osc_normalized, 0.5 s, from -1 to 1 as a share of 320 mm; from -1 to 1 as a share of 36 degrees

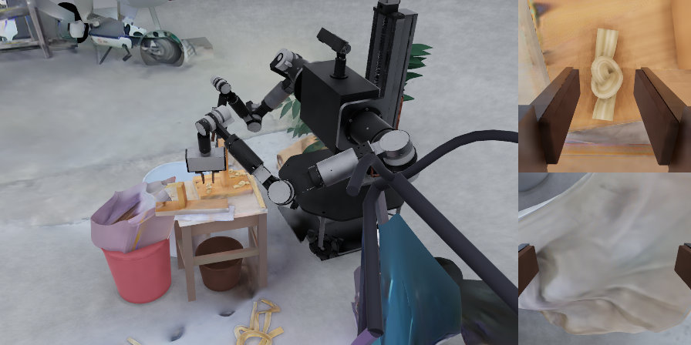R 403 -464 355, 23 2 -97, 0 -100 -3, 74. L 566 68 518, -8 -30 -95, -97 26 0, 29. Camera 868 1477 1529, -28 -78 -56, -94 34 0

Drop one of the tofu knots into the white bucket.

[0.013, 0.032, 0.007, 0.014, -0.001, 0.001, -1.00, 0.002, 0.003, 0.017, 0.000, 0.000, 0.000, 0.18]
